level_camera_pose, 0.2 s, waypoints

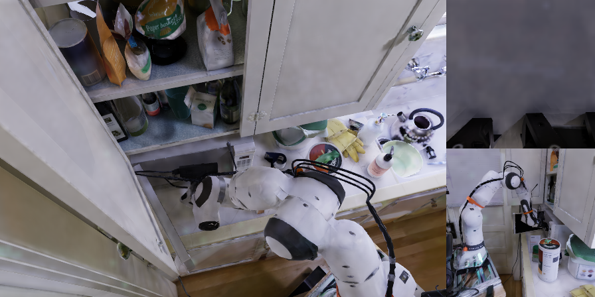R -111 1196 569, -20 39 90, 98 13 16, 36. Camera 1314, 0 89 45, 100 0 0
R472799392480539590598513516036

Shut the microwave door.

R477794381481536591598511517035
